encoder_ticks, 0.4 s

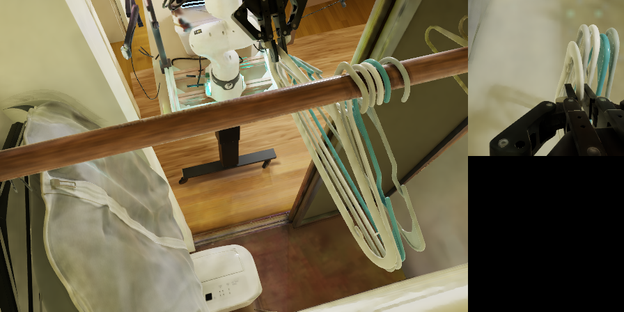R joints 2 -11 -6 -62 6 98 -7, 530 -15 917, 72 7 -69, -10 99 0, 9. Camera 917 -191 1394, -41 10 -91, 24 97 0
2072,1928,1983,1339,2117,3159,1970,9

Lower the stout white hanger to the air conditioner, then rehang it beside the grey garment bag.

2071,1892,1978,1286,2127,3228,1960,0
